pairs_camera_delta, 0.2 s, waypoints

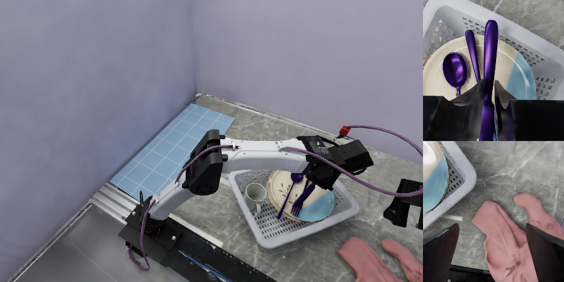R 473 183 467, 22 6 97, 95 21 -23, 86. L 346 118 631, 51 10 85, 71 50 -49, 13. Camera 703, -1 -68 -73

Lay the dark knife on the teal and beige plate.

R: grip=+1 | L: position x=-4 y=-7 z=-10 rotation rx=+2.7 ry=-4.4 rz=-6.8 grip=-13
